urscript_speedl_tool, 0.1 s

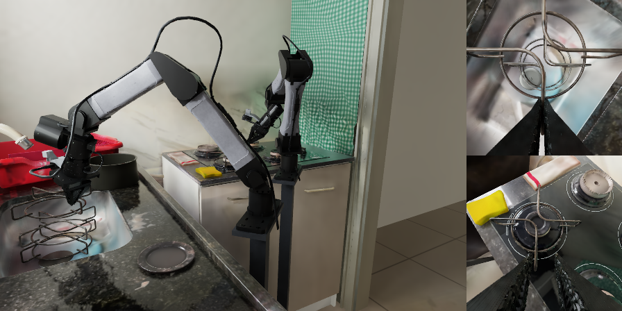R 77 259 1361, -61 78 16, 19 -5 98, 34. L -431 312 783, -33 93 18, 49 0 87, 5. Camera 348, 0 23 97, 100 0 0

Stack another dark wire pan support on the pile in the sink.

speedl(in_tool([-0.059, 0.007, 0.091, -0.02, -0.01, 0.03]), a=5) # right
rq_move(163) # right
speedl(in_tool([-0.020, 0.001, 0.048, 0.00, 0.00, 0.00]), a=5) # left
rq_move(255) # left
